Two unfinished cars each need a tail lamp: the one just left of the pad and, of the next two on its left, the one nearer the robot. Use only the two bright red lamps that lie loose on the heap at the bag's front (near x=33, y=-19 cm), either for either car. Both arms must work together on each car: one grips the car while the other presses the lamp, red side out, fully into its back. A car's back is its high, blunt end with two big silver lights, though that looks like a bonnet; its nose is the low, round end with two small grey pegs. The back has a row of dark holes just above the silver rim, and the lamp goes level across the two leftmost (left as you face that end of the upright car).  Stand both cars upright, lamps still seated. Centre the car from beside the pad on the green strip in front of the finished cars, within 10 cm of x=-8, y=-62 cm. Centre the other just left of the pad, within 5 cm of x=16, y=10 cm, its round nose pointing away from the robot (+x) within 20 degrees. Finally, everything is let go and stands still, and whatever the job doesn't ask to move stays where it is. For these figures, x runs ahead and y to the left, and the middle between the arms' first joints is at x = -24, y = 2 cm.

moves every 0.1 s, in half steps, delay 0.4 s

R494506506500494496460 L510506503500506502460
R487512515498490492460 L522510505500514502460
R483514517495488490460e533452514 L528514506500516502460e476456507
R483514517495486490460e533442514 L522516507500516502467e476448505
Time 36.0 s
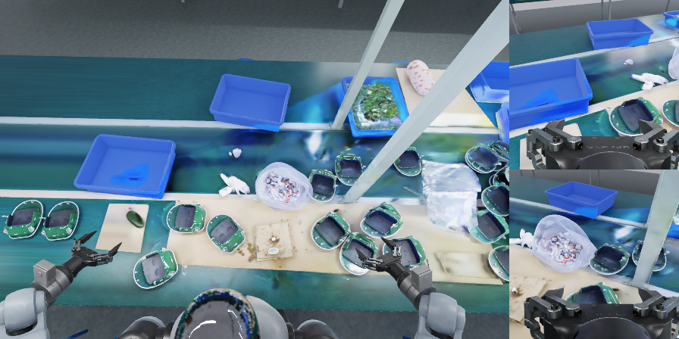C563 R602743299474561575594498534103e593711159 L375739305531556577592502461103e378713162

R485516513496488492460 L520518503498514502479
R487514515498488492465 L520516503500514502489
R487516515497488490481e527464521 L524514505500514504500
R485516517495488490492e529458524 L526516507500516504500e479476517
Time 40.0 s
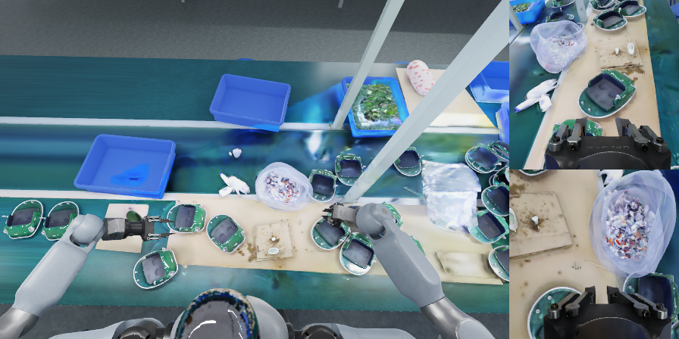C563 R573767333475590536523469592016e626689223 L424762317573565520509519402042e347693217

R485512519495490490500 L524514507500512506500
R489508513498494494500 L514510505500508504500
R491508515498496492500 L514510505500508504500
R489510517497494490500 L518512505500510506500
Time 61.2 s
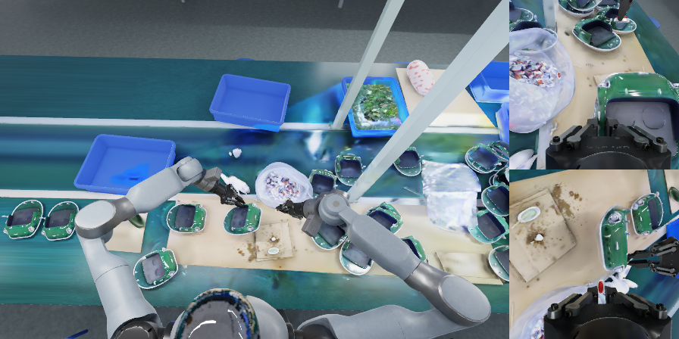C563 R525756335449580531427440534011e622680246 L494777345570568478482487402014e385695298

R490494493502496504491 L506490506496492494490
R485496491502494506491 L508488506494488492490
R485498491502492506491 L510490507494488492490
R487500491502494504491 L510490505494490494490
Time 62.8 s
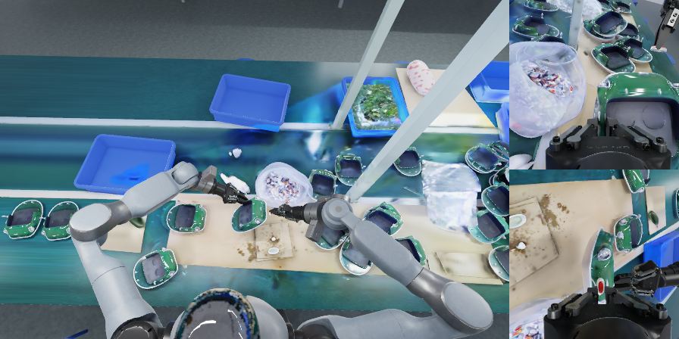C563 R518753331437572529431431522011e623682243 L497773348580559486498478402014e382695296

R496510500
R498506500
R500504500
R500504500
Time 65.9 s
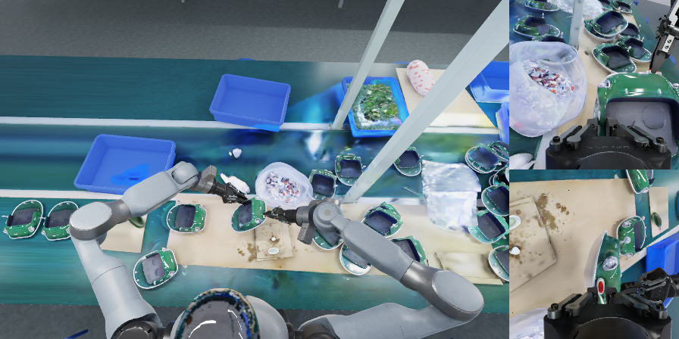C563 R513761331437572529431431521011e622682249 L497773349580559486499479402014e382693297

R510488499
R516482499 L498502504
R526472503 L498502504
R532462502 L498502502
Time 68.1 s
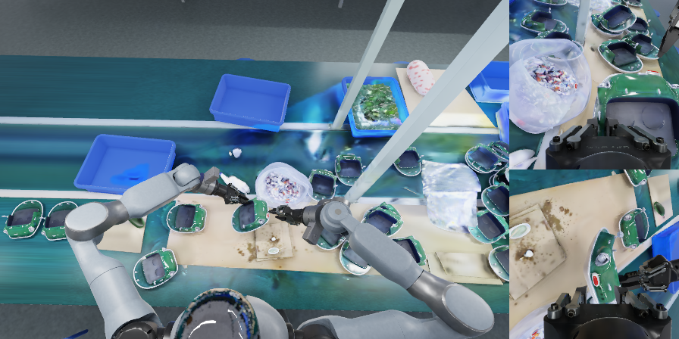C563 R520755328444577530432436536040e624682242 L499773348576564492506481402014e381690296

R501490482490514493500 L517486481504496508490
R503494482488516493500 L519486479505496510490e510464505
R507502474479524489500 L517490481505490516490e519452509
R502504472479524487500 L523486475507492516490
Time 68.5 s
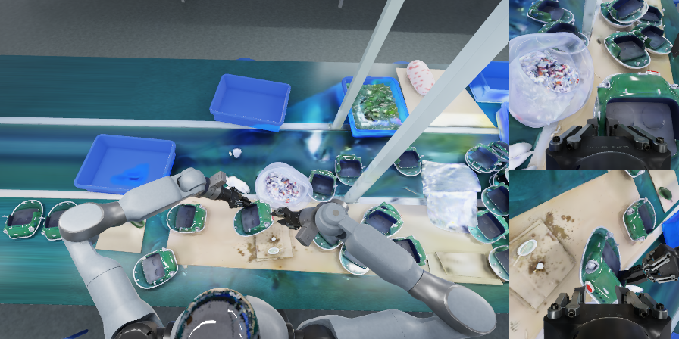C563 R522753324453583529436445553041e623680243 L501772345570572499514484402014e380687295

R503510474479522489500 L519490473505492516490
R501508482486512493500 L513494479503494510490e525454509
R501508484486514493500 L519488483504494508490e535440510
R503510480479520489500 L513492485507492516490
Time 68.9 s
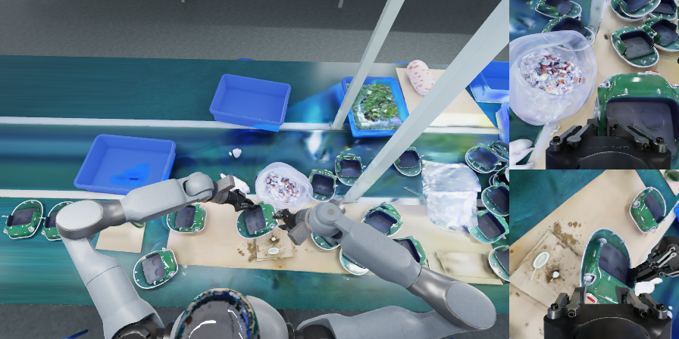C563 R523752319463589525442456568041e622677246 L504769342563578506522489403014e382680296

R501508484485514491500 L513494483503496512490
R503506486485514491500 L515492481503496510490
R505508478479518489500 L513490487505490514490e550438507
R503506486486512493500 L519488483505494510490e556426505
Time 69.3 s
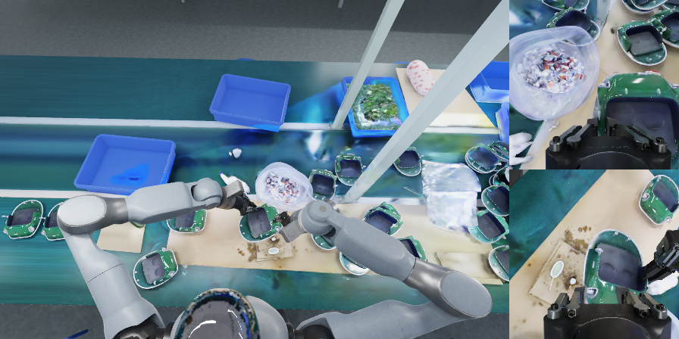C563 R524754314471594517449470580041e619674252 L507768339555583512529494405014e388672298

R496512496492510492500 L506492496504500504490
R492518496492510492500 L494502502
R490522495492508492500 Le524460495
R494520496494508492500e474472532 Le534448492
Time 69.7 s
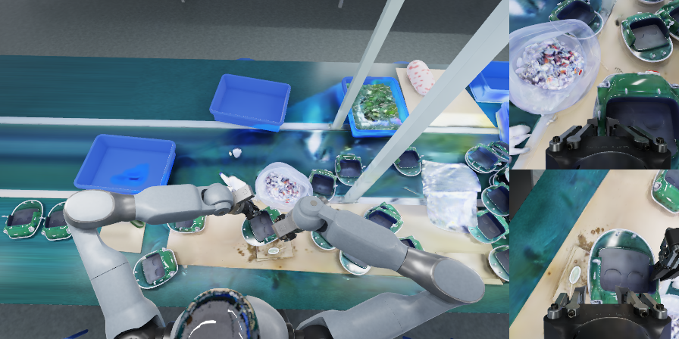C563 R524756310479597508456484588041e616670259 L510767335547587516535498406014e395665300

R492520494494508492500e472468532 L498498506
R498510500496504494500
R500510502 Le530460492
R500514502 Le535450490
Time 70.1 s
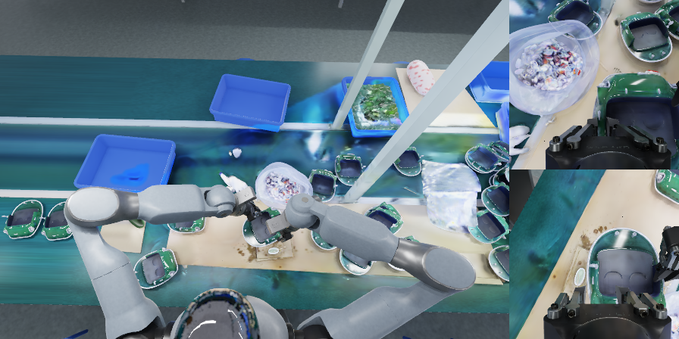C563 R522759309484599503462491592041e612668265 L510767334546587517535499406014e399657299

R498516498e488482509 L496498504
R500516498498502498500e486476509
R502512500
R500512500 Le526470493
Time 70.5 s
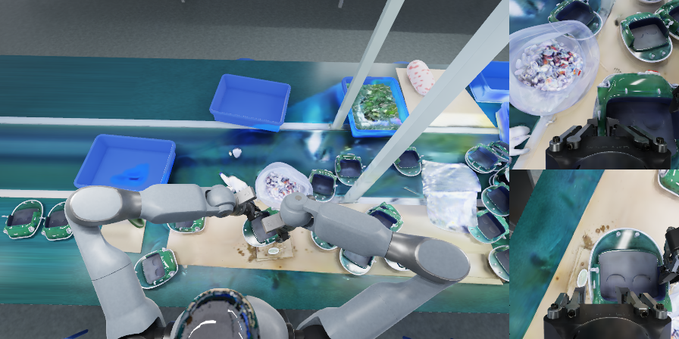C563 R521761309487599501464494593041e609664269 L511767334546587517535499406014e402653298

R500512500 Le528470492
R500514498e486478507
R500514498e482472507
R502510502
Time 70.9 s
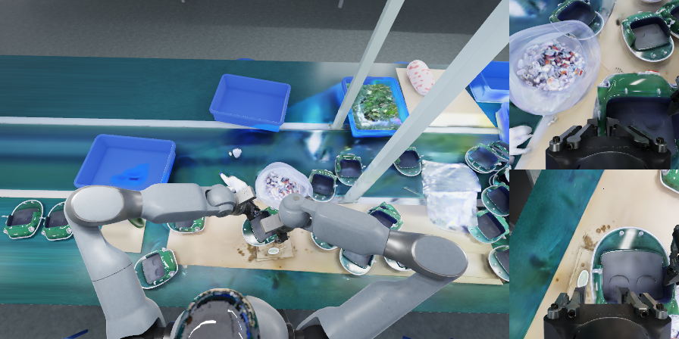C563 R521763309487599501464494593042e607662270 L510767335546587517535500406014e404650298

R502510500
R500510500
R500514498498502498500e482478509 Le512486497
R500514498e477470511 Le512488497
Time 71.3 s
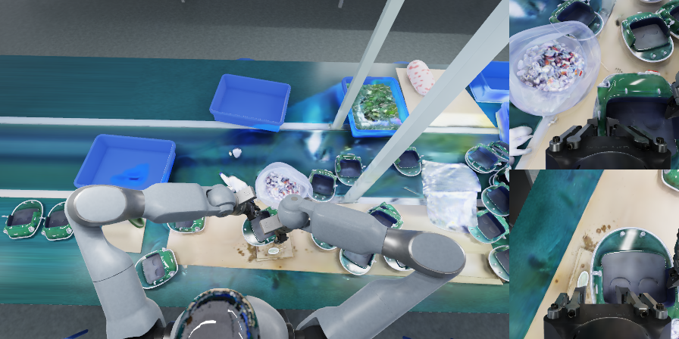C563 R521765309487599501464495593042e605659271 L510767335546587517535500406014e407647297

R502506502
hold
hold
hold
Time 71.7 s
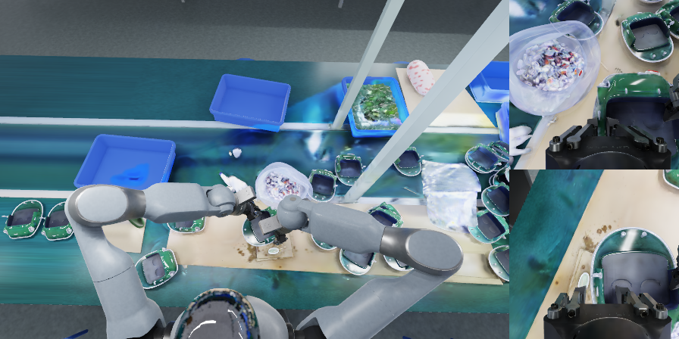C563 R520767308487599500465495594042e604657272 L510767335546587517535500406014e408646297

R502502502500500500460
R502502502500500500460
R502500500500500500470
R500500500500500500488
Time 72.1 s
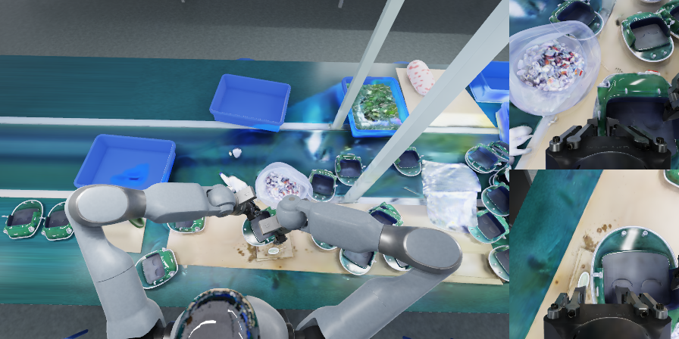C563 R520768308488599500465496594042e602655272 L510767335546587517535500406014e408646297

R500500500500500500488
R500500500500500500488
hold
hold
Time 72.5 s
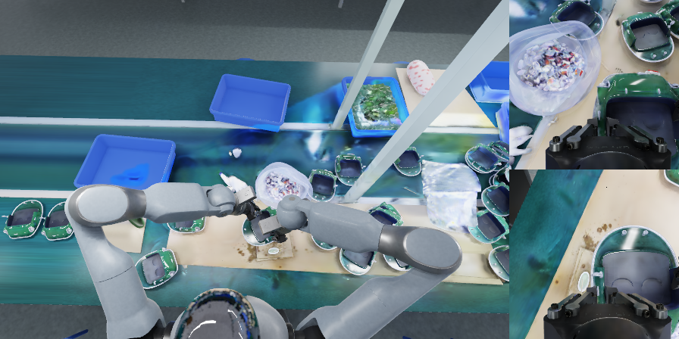C563 R520768308488599500465496594013e602655272 L510767335546587517535500406014e408646297

hold
hold
L502500500500500500514
L502500500500500500513
L500500500500500500511
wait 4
L494490498
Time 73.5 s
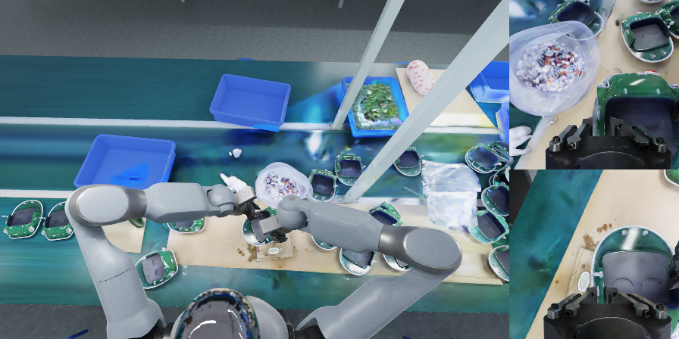C563 R520768308488599500465496594013e602655272 L510767335546587517535500406025e408645296

L488478497
L486474493
L488474493
L487474491
L488474493e497470476
L488476493e501468476
